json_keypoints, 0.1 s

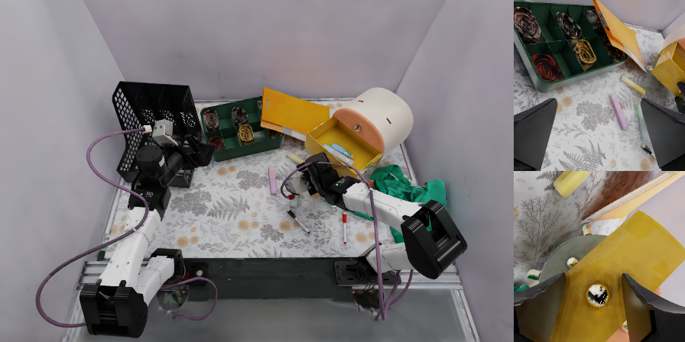R 342 -183 126, 76 5 -65, 56 45 69, 60. L 320 211 258, 90 -39 -18, -26 -83 49, 90. Camera -185 24 955, 52 2 -86, 0 -100 -2
{"right": {"points": [251.0, -189.4, 203.7, 319.8, -201.2, 98.1, 364.7, -165.2, 153.8]}, "left": {"points": [211.5, 258.2, 279.9, 305.3, 165.5, 285.0, 334.0, 256.7, 230.7]}}

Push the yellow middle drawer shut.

{"right": {"points": [280.7, -220.1, 211.1, 354.4, -228.4, 108.7, 395.0, -190.2, 166.0]}, "left": {"points": [211.5, 258.2, 280.0, 305.3, 165.4, 285.2, 334.0, 256.7, 230.9]}}
